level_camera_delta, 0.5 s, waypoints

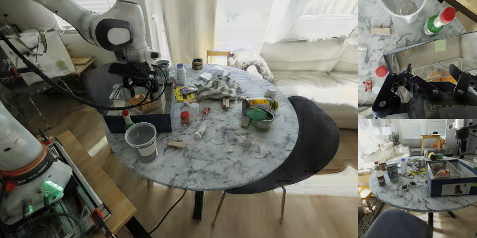R -182 406 584, -6 100 -7, -96 -4 28, 84. Camera 576, -4 68 74, 100 6 0

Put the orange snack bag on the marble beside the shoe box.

R473515591492516499500
